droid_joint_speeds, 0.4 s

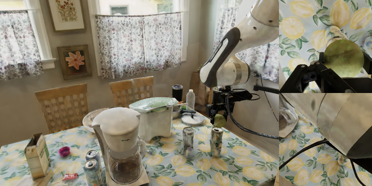R joints 35 12 -68 -140 18 144 -11, 397 -270 199, 0 0 -100, 58 82 0, 66. Camera 153 554 679, 63 -68 -36, -75 -66 -6

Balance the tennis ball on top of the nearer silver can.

[-0.14, 0.09, 0.15, 0.00, 0.15, 0.05, -0.11, 0.45]
